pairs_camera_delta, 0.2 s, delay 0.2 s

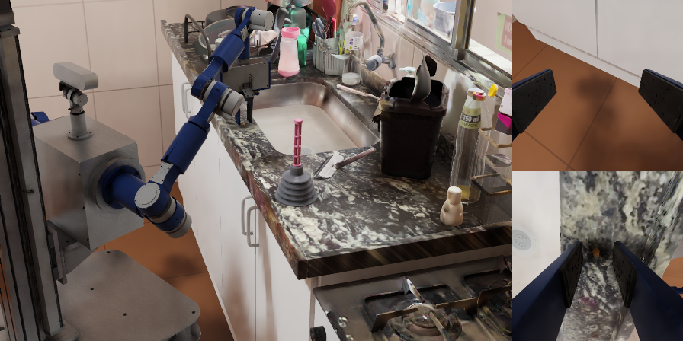R -36 -153 2170, 1 88 47, -91 20 -35, 29. L -386 167 2862, 50 36 79, 71 34 -61, 86. Base. Camera 903, 0 -88 -47

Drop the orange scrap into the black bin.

R: position x=+0 y=+5 z=+3 rotation rx=-0.1 ry=+0.0 rz=+0.0 grip=-1 | L: position x=+0 y=+0 z=+0 rotation rx=+0.0 ry=+0.1 rz=+0.0 | base forward=+0 left=+0 turn_left=+0.0
